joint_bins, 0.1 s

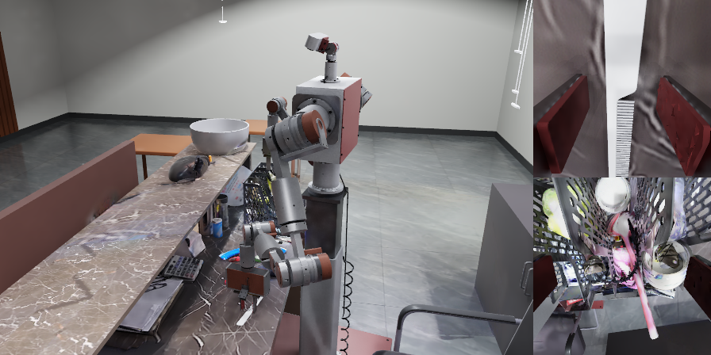R joints 125 -73 -83 -103 15 139 -4, 394 -430 295, 2 -1 -100, 0 -100 1, 84. L joints -65 -64 140 -120 3 86 -144, 171 359 25, -1 0 -100, 100 -1 -1, 41. Camera -429 1654 1043, 36 -87 -34, -93 -38 0

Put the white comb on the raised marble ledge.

128 128 128 128 128 128 128 255 127 128 127 129 127 127 129 121
